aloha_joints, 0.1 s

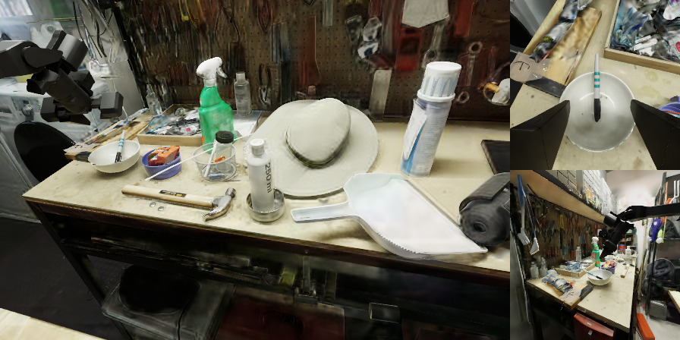R joints -5 123 126 -59 -13 -18, 537 -4 154, 56 19 -80, 30 -95 -1, 60. Camera -14 -617 438, 78 26 -56, 27 -96 -8
[-0.081, 2.141, 2.195, -1.029, -0.234, -0.313, 0.69]

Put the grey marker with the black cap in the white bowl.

[-0.084, 2.141, 2.226, -1.063, -0.237, -0.317, 0.70]
